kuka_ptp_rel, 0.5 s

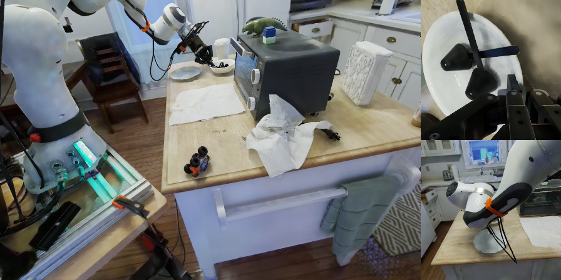R joints 35 63 -21 -65 -23 120 17, 746 154 32, 19 -57 -80, -28 75 -60, 6. Camera -32 -646 390, 52 60 -61, 69 -71 -11

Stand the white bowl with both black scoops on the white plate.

PTP_REL {A1 0.07, A2 0.30, A3 -0.09, A4 0.48, A5 -0.03, A6 -0.41, A7 0.19}
GRIP(0.0)
